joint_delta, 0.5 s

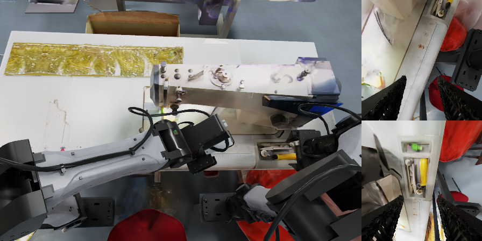R joints -56 81 52 -60 -9 33, 147 -404 73, 14 7 -99, -99 1 -14, 69. L joints -66 93 63 -34 1 2, 151 -123 96, 17 -41 -89, -93 -36 -1, 63. Camera -2 -2 723, 36 -9 -93, -4 -100 9

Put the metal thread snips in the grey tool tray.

done
